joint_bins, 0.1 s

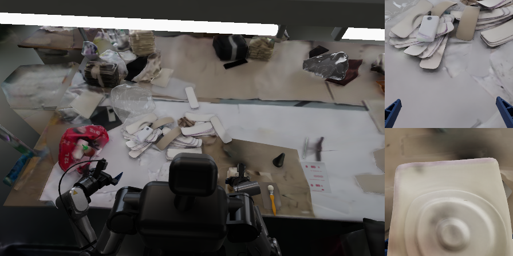R joints 19 -31 2 -136 163 -71 109, 294 -292 105, 53 -1 -85, -1 -100 0, 92. L joints 29 25 55 -124 -87 -78 -39, 248 416 259, 77 -30 -57, -37 -93 -1, 101. Camera -192 -34 1362, 56 2 -83, 6 -100 1

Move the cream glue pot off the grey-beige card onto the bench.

123 125 125 133 123 128 127 128 128 128 128 128 128 128 128 255
